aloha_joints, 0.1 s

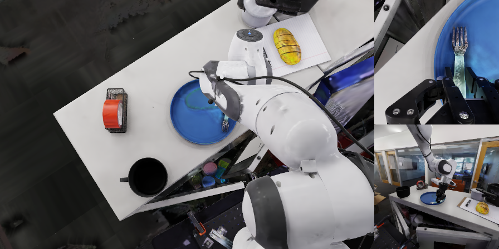R joints -13 20 -8 -122 8 122 10, 455 -157 20, -28 19 -94, 62 79 -2, 26. Camera 288 104 994, 20 -11 -97, -48 -88 0
[-0.231, 0.343, -0.140, -2.135, 0.133, 2.133, 0.183, 0.29]

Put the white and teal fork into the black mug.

[-0.236, 0.342, -0.134, -2.144, 0.161, 2.139, 0.162, 0.30]
